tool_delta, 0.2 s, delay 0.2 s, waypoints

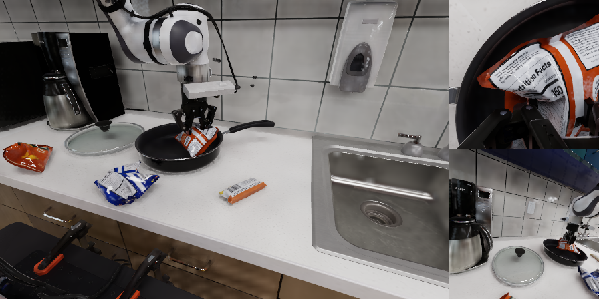R -89 289 631, -1 100 -2, -84 -2 -54, 41. Camera 361, 0 47 88, 100 0 0

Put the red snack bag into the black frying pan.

R502496530501499500499
